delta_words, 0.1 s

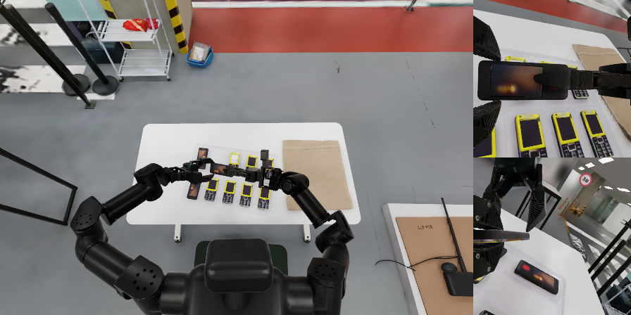R -71 1100 438, -92 27 29, 39 79 48, 13. L -133 1111 449, 67 65 37, -8 55 -83, 55. Camera 1243, -1 91 42, 100 2 0

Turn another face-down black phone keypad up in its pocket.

R left 1 up 1 near 1 tipleft 1 close 9 L right 1 up 2 away 1 tipaway 0 open 33
